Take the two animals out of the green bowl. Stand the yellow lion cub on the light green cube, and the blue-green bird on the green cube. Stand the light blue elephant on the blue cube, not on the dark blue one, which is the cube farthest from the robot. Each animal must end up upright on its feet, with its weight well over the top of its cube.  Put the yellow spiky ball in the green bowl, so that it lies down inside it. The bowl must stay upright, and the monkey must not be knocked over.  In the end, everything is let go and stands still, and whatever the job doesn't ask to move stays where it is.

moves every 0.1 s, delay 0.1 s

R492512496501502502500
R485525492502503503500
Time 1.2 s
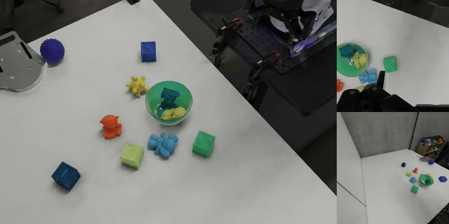C559 R560657393500600501579500439087e623559489

R483526491502503504500
R478534490504505505500
R474538489504506507500
R471541488504506508500
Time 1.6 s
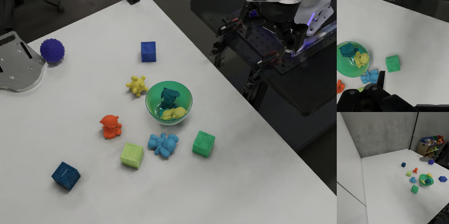C559 R556664390498600502578503437087e619558484

R477533490503505506500
R477533489503505506500
R475533487503505506500
R471536485503506507500
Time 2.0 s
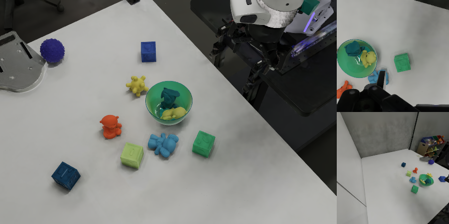C559 R550675388493600506575509434087e612556475

R477530486502505506500
R476532485502505506490
R475534484502505506490
R472537483503506507493
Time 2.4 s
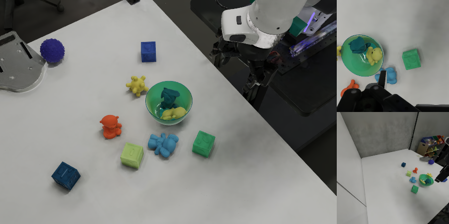C559 R543684385488599510571515431081e604556466

R477531486502505505500
R477533485502505505500
R475535484501505505500
R473538482501506507500
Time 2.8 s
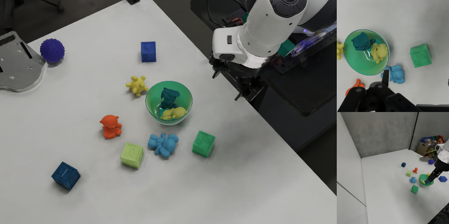C559 R537694382483598514567521429078e594559457

R478532485501505505500
R477534485501505505500
R474535484501505506500
R471539483501506507500
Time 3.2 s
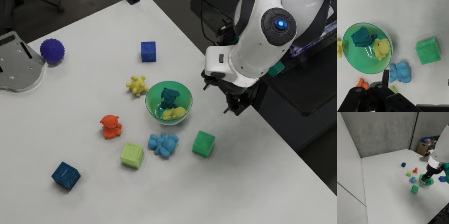C559 R531703379479596517563527427078e584563449

R478532485500505505500
R478535484500505506500
R477535483501505507500
R474538482501505508500
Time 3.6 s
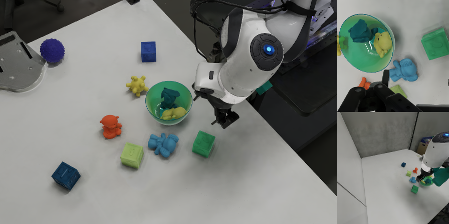C559 R525713376475595520558531425078e575569441

R479532485501504506500
R477534485501504506500
R475535485501504507500
R473536484501504508500
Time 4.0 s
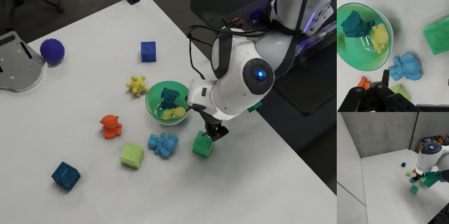C559 R519723373472593522553535423078e569577434

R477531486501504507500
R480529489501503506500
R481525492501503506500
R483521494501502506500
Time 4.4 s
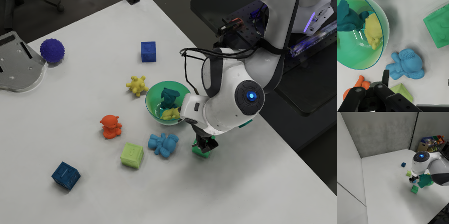C559 R514732370468592525549538422078e566585427

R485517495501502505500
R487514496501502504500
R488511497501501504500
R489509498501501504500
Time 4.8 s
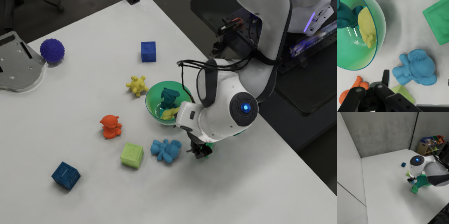C559 R510738369467591526547540421078e564590423

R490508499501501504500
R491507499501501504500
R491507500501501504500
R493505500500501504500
